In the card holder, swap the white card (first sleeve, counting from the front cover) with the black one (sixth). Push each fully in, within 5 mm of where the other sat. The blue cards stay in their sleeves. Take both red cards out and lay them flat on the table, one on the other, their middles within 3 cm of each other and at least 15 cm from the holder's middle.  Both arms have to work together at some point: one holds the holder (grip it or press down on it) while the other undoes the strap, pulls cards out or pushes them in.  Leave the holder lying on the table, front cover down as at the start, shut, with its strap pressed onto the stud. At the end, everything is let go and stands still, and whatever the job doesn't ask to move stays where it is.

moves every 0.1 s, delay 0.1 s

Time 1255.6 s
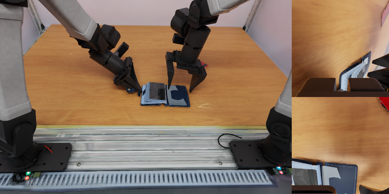C546 R533600358484599498598516506075 L499603361574567492568427505000

R500514497497500497500 L503504504
R499513498498500498500 L503504504
R497512498 L503504504
R497512498 L503505504
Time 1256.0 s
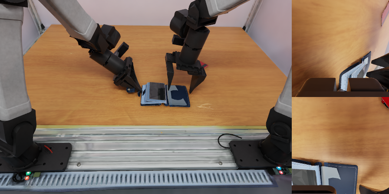C546 R532600358484599498599516506075 L499603361574567492568427505000

R496512498498500498500 L504504504
R496512499498501498500 L503504504
R496511500498501498500 L503504504
R495510501 L503504504
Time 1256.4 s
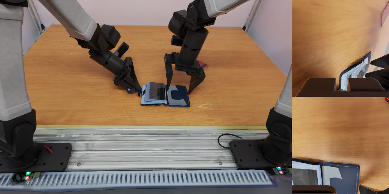C546 R532601357484599497599516507075 L499603361574567492568427505000

R495510501 L503505504
R495510500 L503504504
R497511499498500497500 L503504504
R498511500498500497500 L503504504
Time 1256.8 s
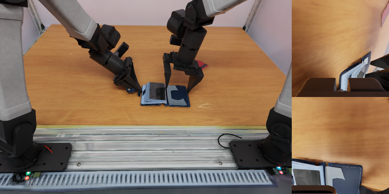C546 R530600358484599498598516506075 L499603361574567492568427505000

R500511499498500498500 L503504504
R501511498498500498500 L503504504
R501511498498500497500 L503504504
R501511498498500497500 L504504504
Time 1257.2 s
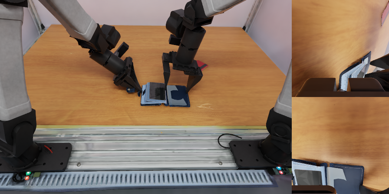C546 R530601358484599498599516506075 L499603361574567492568427505000

R500510499 L503504504
R500507499 L503504504
R501506499 L503505504
R501506499 L504504504
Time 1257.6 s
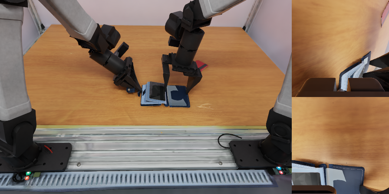C546 R530602358485599497599515506075 L499603361574567492568426505000

R501506499 L503504504
R501505499 L503505504
R501505499 L503505504
R501505499 L503505504
R501505499 L503505504
R501505499 L503504504
R501505499 L503504504
R501505499 L503504504
R501502499499500500500 L503505504
R501499499499500501500 L503504504
R501496499499500502500 L503504504
R501492499 L503505504
R504492499500500504500 L503504504
R506492500500500506500 L503504504
R508491498500500507500 L503504504
R510491497500500508500 L503504504
R511489495500499508500 L503505504
R509488495501498509500 L503504504
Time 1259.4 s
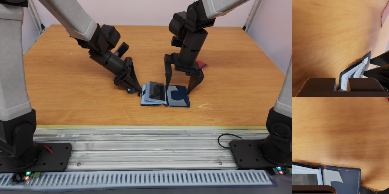C546 R531602358482598496598518504075 L499603361574567492568426505000

R506488496501498508500 L503504504
R504489495501498506500 L503504504
R502493495501498505500 L504505504
R502495495501498505500 L503505504
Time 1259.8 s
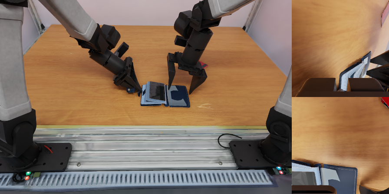C546 R533601358478598496598522504075 L499603361574567492568426505000

R503496495501498504500 L503505504
R503497495501498504500 L503504504
R503498495500499504500 L503504504
R503500495500499503500 L503504504
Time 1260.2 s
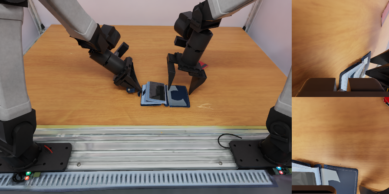C546 R533602358478597496597523505075 L499603361574567492568426505000

R503501495500499503500 L503504504
R503503494500499503500 L503505504
R503503494500499503500 L503504504
R503503494500499503500 L503504504
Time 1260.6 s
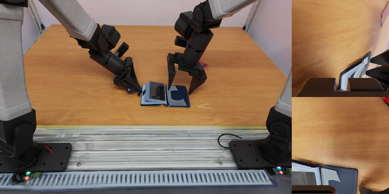C546 R533602358477597497597523505075 L499603361574567492568426505000

R503503494 L503505504
R503503495 L503504504
R502503494 L503504504
R501503495 L503504504
R500503495 L503504504
R499503495 L503504504
R498503495 L503505504
R498503496 L503505504
R497503496 L503504504
R496503496 L503504504
R495503496 L503504504
R494503496 L503504504
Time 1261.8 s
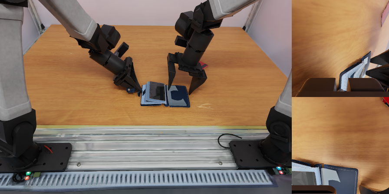C546 R533602358477597497597524505075 L499603361574567492568426505000

R494503496 L503505504
R494503496499498502500 L503505504
R494502496499498502500 L503504504
R494502496499498503500 L503504504
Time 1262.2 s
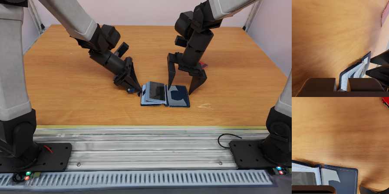C546 R533602358477597498597523504075 L499603361574567492568426505000

R494502496499498503500 L503504504
R494502496499498503500 L503504504
R494502496499498503500 L503504504
R494502496499498503500 L503505504
R494502496499498503500 L503505504
R494502496499498503500 L503504504
R494502496499498503500 L504504504
R494502496499498503500 L503504504
R494502496499498503500 L503504504
R494502496499498503500 L503504504
R494502496499498503500 L503504504
R494502496499498503500 L503504504
R494502496499498503500 L503504504
R494501496499498503500 L503504504
R494501496499498503500 L503504504
R494501496499498503500 L503504504
R494500496499498503500 L503504504
R494500496499498503500 L503504504
R494500496499498503500 L504504504
R494500496499498503500 L503504504
R494500496499498503500 L503504504
R494500496499498503500 L503504504
R494500496499498503500 L503504504
R494500496499498503500 L503505504
R494500496499498503500 L503504504
R494500496499498503500 L503504504
R494500496499498503500 L503504504
R494500496499498503500 L503505504
R494500496499498503500 L503504504
R494500496499498503500 L503504504
R494500496499498503500 L504504504
R494500496499498503500 L503504504
R494500496499498503500 L503504504
R494500496499498503500 L503505504
R494499496499498503500 L504504504
R493499496499498503500 L503504504
R494499496499499503500 L503504504
R494499496499499503500 L503504504
R494499496499499504500 L503504504
R494499496499499504500 L503504504
R494499496499498504500 L503504504
R494499496499498504500 L503504504
R494499496499498504500 L503504504
R494499496498499504500 L503505504
R494499496499499504500 L503504504
R494499496499498504500 L503504504
R494499496499498504500 L503504504
R494499496499499504500 L503504504
R494499496499499504500 L503504504
R494499496499499504500 L503504504
R494499496499498504500 L503504504
R494499496499498504500 L503504504
R494499496499499504500 L503505504
R493499496499499504500 L504504504
R492499496499498504500 L503504504
R491499496499498504500 L503504504
R490499496499499504500 L504504504
R489499496499499504500 L503505504
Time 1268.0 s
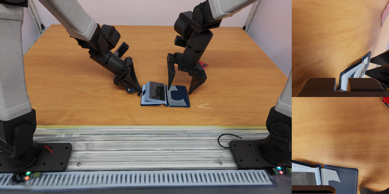C546 R532602358478597498597522505075 L499603361574567492568426505000

R488499496498499504500 L503504504
R488498496498498504500 L503505504
R487498497498498505500 L503505504
R487498497498498505500 L504504504
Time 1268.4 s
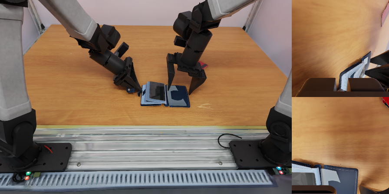C546 R532602358479598499598521505075 L499603361574567492568426505000

R487498497498499506500 L503504504
R487498497498499506500 L503505504
R487498496498499506500 L503504504
R487498496498499506500 L503505504
R487498497498499506500 L504504504
R487498496498499506500 L503504504
R487498496498499506500 L503504504
R487498496498499506500 L503504504
R487498496498498506500 L503505504
R487498496498498506500 L504504504
R487498496498498506500 L503504504
R487498497498498506500 L503504504
R487498497498498506500 L503504504
R487498496498498506500 L504504504
R487497497498498506500 L503505504
R487497497498499506500 L503504504
R487497497498498506500 L503504504
R487497496498498506500 L503504504
R487497497498499506500 L503504504
R489497496498499505500 L503504504
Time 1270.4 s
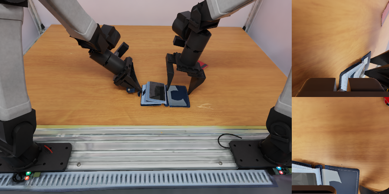C546 R532602358479598499598521505075 L499603361574567492568426505000

R492497496498499505500 L503504504
R492497496498499505500 L503504504
R492497496498499504500 L503504504
R493497496498499504500 L503504504
R493497496498499504500 L503504504
R493497496498499504500 L503504504
R492497496498499504500 L503504504
R493497496498499504500 L503504504
R493497496498499504500 L503504504
R493497496498499504500 L503504504
R493497496498499504500 L503505504
R493497496498499504500 L503504504
R492497496498499504500 L503505504
R492497496498499504500 L503504504
R492497496498499504500 L503504504
R493497496498499504500 L503505504
R493497496498499504500 L503504504
R492497496498499504500 L503504504
R492496496498499504500 L503504504
R491496496498499504500 L503504504
R491496496498499504500 L504504504
R490495496498499504500 L503504504
R490495497498499504500 L503504504
R490494497498499505500 L503504504
R490493496498499506500 L503504504
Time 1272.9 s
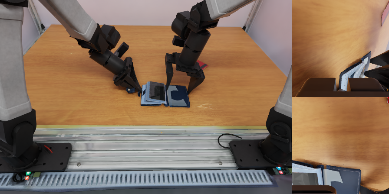C546 R531602359479598498598521505075 L499603361574567492568426505000

R490493496498499506500 L503504504
R490492496498499507500 L503504504
R490491496498499507500 L503505504
R490490496498499508500 L503504504
R490490496498499508500 L503504504
R490489496498499509500 L503504504
R490488496498499510500 L503505504
R490486496498499511500 L503504504
R490485496499499511500 L503504504
R490484496499499512500 L503504504
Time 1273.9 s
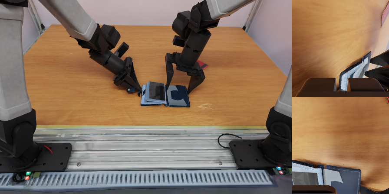C546 R531602359478597498597522505075 L499603361574567492568426505000

R490483495499499512500 L503504504
R490482495500499513500 L503504504
R490482495500499513500 L504504504
R490480495500499513500 L503504504
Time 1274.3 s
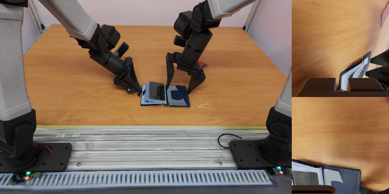C546 R531602359475597497597525505075 L499603361574567492568426505000

R490479495500499514500 L503504504
R490478495501499514500 L503504504
R490479495501499513500 L503504504
R490480495501499511500 L503504504
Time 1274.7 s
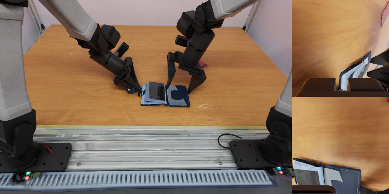C546 R531601359471596496596529504075 L499603361574567492568426505000

R490481495501499511500 L503505504
R490481495501499510500 L503504504
R490481495501499510500 L503504504
R490483496501499509500 L503505504
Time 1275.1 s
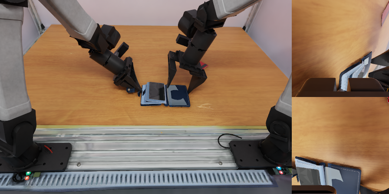C546 R531600359469595497595531504075 L499603361574567492568426505000

R490488496500499508500 L503504504
R490491496499499507500 L503504504
R490491495498499507500 L503505504
R490491495499499507500 L503504504
R490491496499499507500 L503504504
R490491496499499507500 L503504504
R490491496498499507500 L503505504
R490491496498499507500 L503504504
R490491496499499507500 L503504504
R490491496499499507500 L503504504
R490491495499499506500 L503504504
R491489495499499509500 L503504504
R491486495499499512500 L503504504
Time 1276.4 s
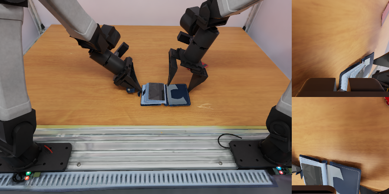C546 R531598359467594498594533505075 L499603361574567492568426505000

R491483495499499515500 L503504504
R491482494498498516500 L503504504
R491482494498498516500 L504504504
R491483494499498516500 L503504504
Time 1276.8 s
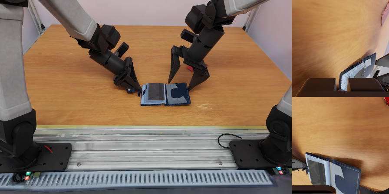C546 R531596359459591499591541504075 L499603361574567492568426505000

R491484493499498516500 L503505504
R492483493499498516500 L503504504
R490483493498498516500 L503504504
R488483493498497516500 L503504504
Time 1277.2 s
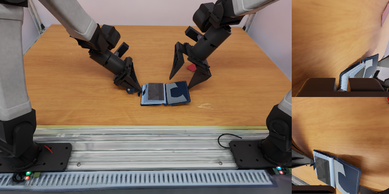C546 R531593359449586500586551504075 L499603361574567492568426505000

R487484493498497516500 L503504504
R486484493499497517500 L503504504
R480481493499497519500 L504505504
R474477493498496520500 L504504504
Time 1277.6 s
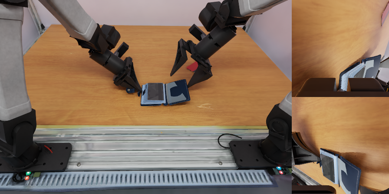C546 R531591359441581501581559503075 L499603361574567492568426505000

R465476493498496518500 L503505504
R457476493497496517500 L504504504
R454479491496495516500 L505505504
R453483488495494515500 L506505503
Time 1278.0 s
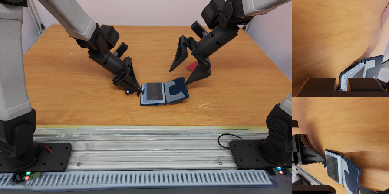C546 R530589360438578504578562503075 L498603361574567492567426506000

R449485488495493515500 L506505503
R445485488495492515500 L506505503
R446487487495492515500 L506505503
R443489487495491515500 L507505503
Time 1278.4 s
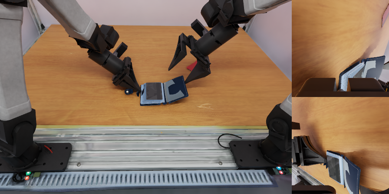C546 R529587360438578506578562502075 L498603361574567492567426506000

R442492487495491515500 L507505503
R441496487494490514500 L507505503
R441501487494490513500 L507505503
R446513487494491508500 L507505503
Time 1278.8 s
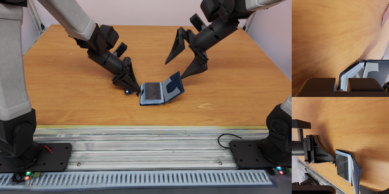C546 R524580360431572505572569502075 L498603361574567492567426507000

R500500500500500500500 L507505503
R500500500500500500500 L507505503
R520493515505507499500 L507505503
R508498517509504498500 L507505503
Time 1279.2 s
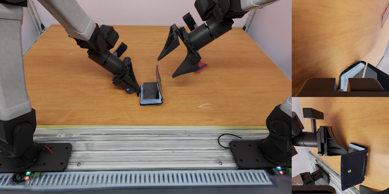C546 R518577358423564500564577506075 L498603361574567492567426506000

R509507505502503494500 L507505503
R510508506503503493500 L507505503
R510509507503503493500 L507505503
R510515504502503493487 L507505503
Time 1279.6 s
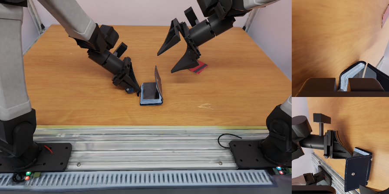C546 R517575360422562502562578508075 L498603361574567492567426506000

R510520501502503493487 L507505503
R510525497501502494486 L507505503
R510529494499502494492 L507505503
R510530493499502494482 L507505503
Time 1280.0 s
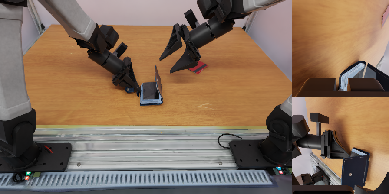C546 R518578359422563503563577509050 L498603361574567492567426506000

R509529493499502495493 L507505503
R509531492498502495481 L507505503
R509531490497502494493 L507505503
R508526493497502494494 L507505503
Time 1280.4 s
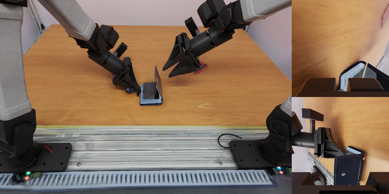C546 R519583357422563503563577509025 L498603361574567492567426506000

R507525493497501494494 L507505503
R506526494498501495488 L507505503
R507528492497501495500 L507505503
R507526492496501494505 L507505503
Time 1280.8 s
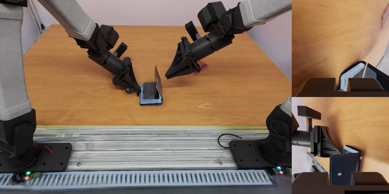C546 R519585356422562503562578510007 L498603361574567492567426506000

R507524493496501494487 L507505503
R506523494497501495487 L507505503
R506525493497501495500 L507505503
R507526491496501494500 L507505503
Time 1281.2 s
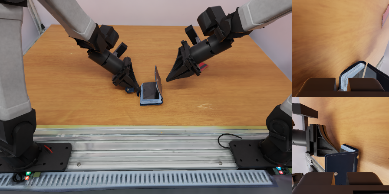C546 R520588355422563502563577509000 L498603361574567492567426506000

R506524492496501494500 L507505503
R506521494496501495500 L507505503
R506519496497501495500 L507505503
R506518496497501495500 L507505503
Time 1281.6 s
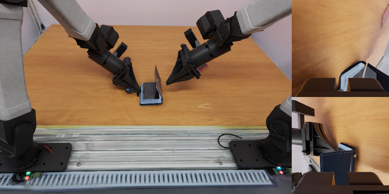C546 R520590354422563501563577509000 L498603361574567492567426506000

R506517496497501495500 L507505503
R506517496497501495500 L507505503
R506515497498501495500 L507505503
R504510499499501496500 L507505503
